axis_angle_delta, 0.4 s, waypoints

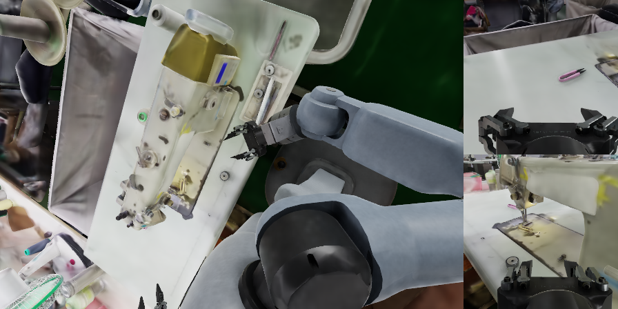R 242 -147 83, 61 67 -42, 74 -67 0, 50. L 295 452 111, 75 -29 -60, -36 -93 0, 103. Camera 55 -367 743, 24 32 -91, -85 -39 -36

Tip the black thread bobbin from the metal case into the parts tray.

right position: -1.4 9.9 -5.6; rotation: 0.31 -0.27 0.91 7.8; gripper: 4.9
